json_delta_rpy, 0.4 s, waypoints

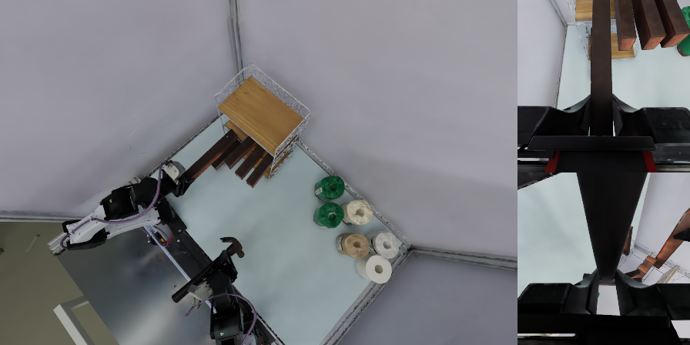R 138 -13 244, 9 66 -74, 9 74 67, 29. L 216 302 295, 87 9 -48, 10 -99 0, 33. Camera 295 -15 1124, 16 19 -97, 77 -64 0

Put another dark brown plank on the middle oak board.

{"right": {"position": {"x": 0.0, "y": -0.1, "z": -0.1}, "grip": 0.00}, "left": {"position": {"x": 152.9, "y": 12.6, "z": -1.0}, "rotation": {"roll": -1.3, "pitch": 3.1, "yaw": -0.9}, "grip": 0.00}}
